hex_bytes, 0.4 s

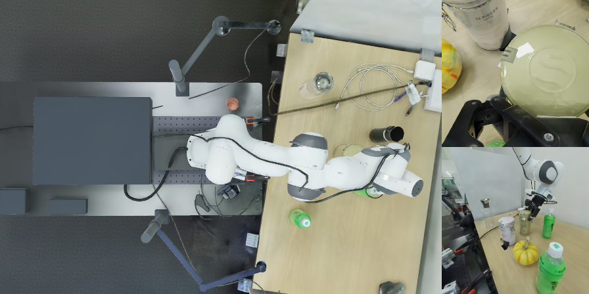R 629 1887 -21, -39 86 32, 64 1 77, 84. Camera 2013, 3 100 1, 100 -3 0

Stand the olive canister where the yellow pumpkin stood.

81A7EE80A81C803814715
